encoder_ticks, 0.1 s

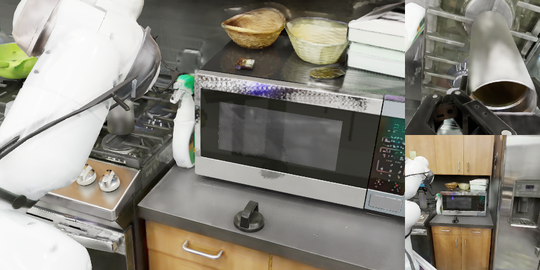R joints 24 48 44 -67 -41 121 25, 524 637 271, 23 21 -95, -68 74 -1, 75. Camera -93 -521 780, 54 69 -47, 79 -62 0
2320,2597,2551,1284,1585,3426,2336,75

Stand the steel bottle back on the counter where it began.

2327,2592,2552,1302,1590,3405,2338,35
